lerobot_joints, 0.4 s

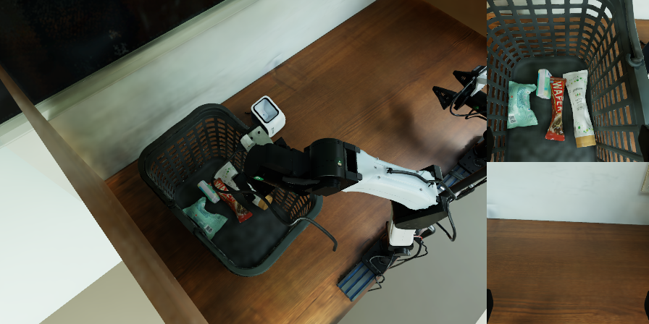R joints -4 1 0 -6 0 -3, 243 -263 170, 99 -6 -11, -5 -100 5, 100. L joints 44 109 133 -80 28 33, 356 503 355, 68 3 -73, 6 -100 2, 101. Camera 121 720 1011, 35 -28 -89, -64 -77 -1
{"right_j1.pos": -4.3, "right_j2.pos": 1.2, "right_j3.pos": 0.2, "right_j4.pos": -6.3, "right_j5.pos": 0.1, "right_j6.pos": -2.8, "right_grip.pos": 99, "left_j1.pos": 44.5, "left_j2.pos": 108.7, "left_j3.pos": 133.0, "left_j4.pos": -80.0, "left_j5.pos": 27.8, "left_j6.pos": 33.2, "left_grip.pos": 100}

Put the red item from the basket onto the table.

{"right_j1.pos": -4.3, "right_j2.pos": 1.2, "right_j3.pos": 0.2, "right_j4.pos": -6.3, "right_j5.pos": 0.1, "right_j6.pos": -2.8, "right_grip.pos": 99, "left_j1.pos": 44.4, "left_j2.pos": 109.4, "left_j3.pos": 131.9, "left_j4.pos": -79.5, "left_j5.pos": 27.5, "left_j6.pos": 33.6, "left_grip.pos": 93}
